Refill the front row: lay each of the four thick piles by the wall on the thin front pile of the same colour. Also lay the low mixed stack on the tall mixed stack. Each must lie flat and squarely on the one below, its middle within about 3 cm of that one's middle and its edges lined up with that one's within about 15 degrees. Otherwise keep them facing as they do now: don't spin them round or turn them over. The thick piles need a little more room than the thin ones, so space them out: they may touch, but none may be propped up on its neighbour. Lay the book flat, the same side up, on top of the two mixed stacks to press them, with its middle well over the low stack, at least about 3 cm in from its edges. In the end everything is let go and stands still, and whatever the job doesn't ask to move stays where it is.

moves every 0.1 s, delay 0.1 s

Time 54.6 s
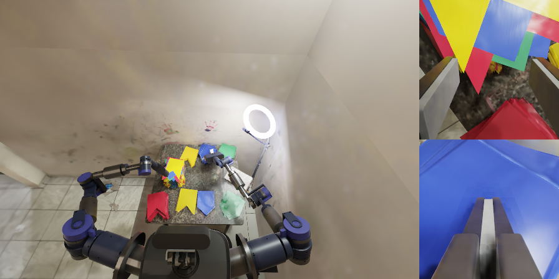C551 R504827476476560577595499530000e571771344 L419793404516596522582500443046e325731360

R500504500
R501503500
R501503500
R500503500
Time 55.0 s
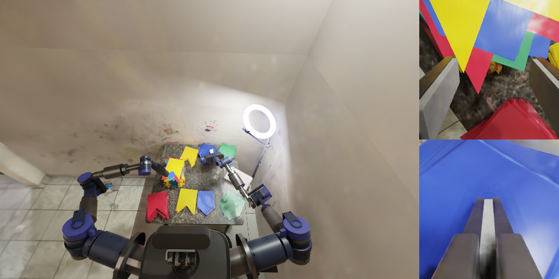C551 R503827477476559577595500530000e571771344 L419793404516596522582500443046e325731360

R501504499
R500500500
R500500500
R501502499
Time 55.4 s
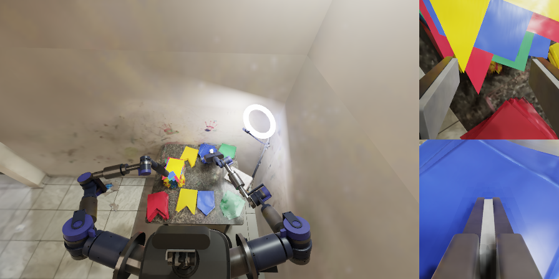C551 R503827477476559577595500530000e571771344 L419793404516596522582500443046e325731360

R501502499
R500503494
R500504488
R501505489
R501504490
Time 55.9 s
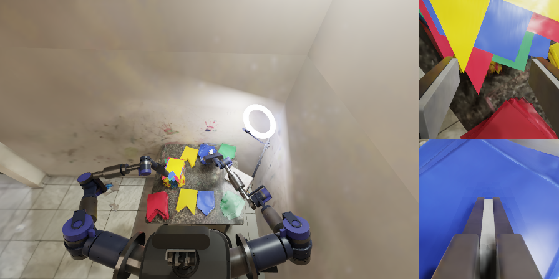C551 R502827475476558577595499530000e572773342 L419793404516596522582500443046e325731360

R499503487
R499504487
R500504487
R500503485
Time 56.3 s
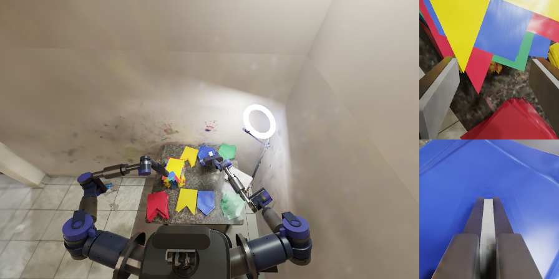C551 R501827470475558578595500530000e573776338 L419793404516596522582500443046e325731360

R500503486
R500503487
R499503486
R499503487
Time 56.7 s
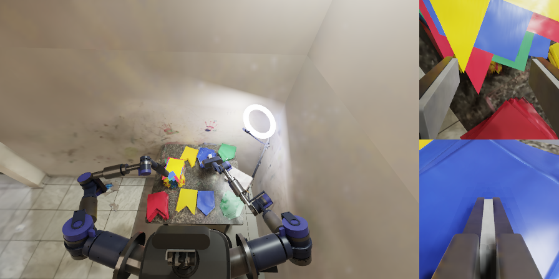C551 R500827463475558577595500530000e574779334 L419793404516596522582500443046e325731360

R499503487
R500503486
R500503487
R500503488
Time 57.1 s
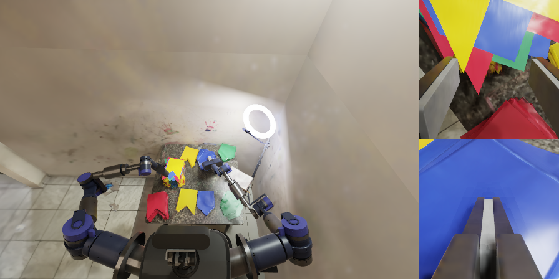C551 R499827458475558577595500530000e575782330 L419793404516596522582500443046e325731360

R499503486
R499503487
R500504487
R500503486
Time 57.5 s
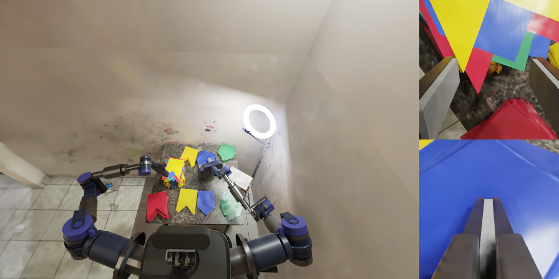C551 R499827454476558578595500530000e576784327 L419793404516596522582500443046e325731360

R499503487
R499503487
R500503486
R500503487
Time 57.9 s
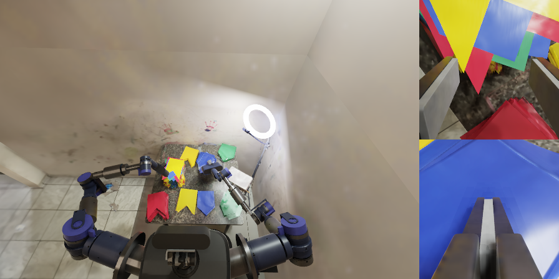C551 R499827449476558578595499530000e577786323 L419793404516596522582500443046e325731360

R500503486
R500503485
R500503487
R501503487
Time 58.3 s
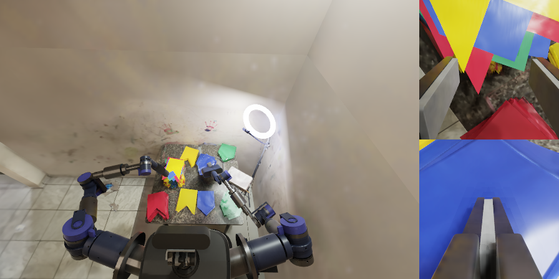C551 R499828444476558578595499530000e578788319 L419793404516596522582500443046e325731360

R501503485
R501504487
R502503487
R503503485
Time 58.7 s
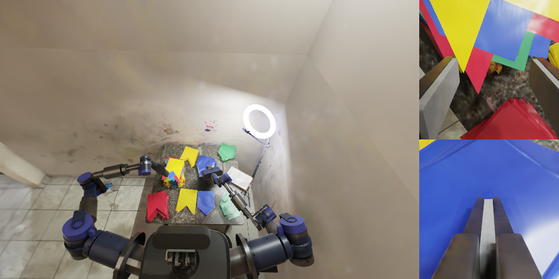C551 R499828439476558578595499530000e579790315 L419793404516596522582500443046e325731360

R503503487
R503503488
R504503486
R504503487
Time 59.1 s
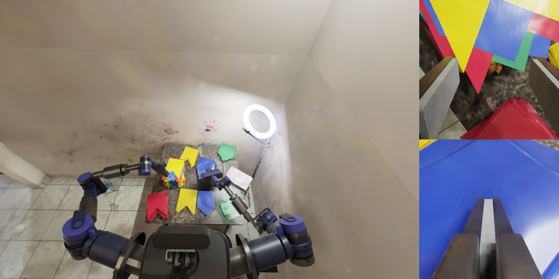C551 R498828432476558578595500530000e580792311 L419793404516596522582500443046e325731360

R505503488
R507503487
R507504488
R506503488
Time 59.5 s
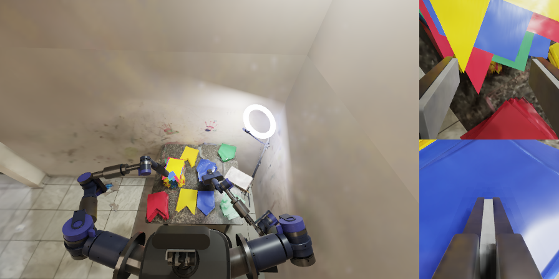C551 R500828428475558577595500530000e582793307 L419793404516596522582500443046e325731360

R507503487
R506503489
R506502489
R507503487
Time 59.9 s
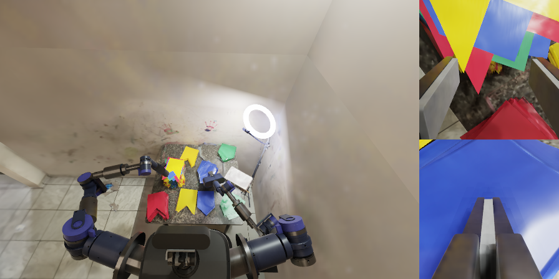C551 R502828424475558578595500530000e585794303 L419793404516596522582500443046e325731360

R507503488
R505496491
R504490493
R502484496
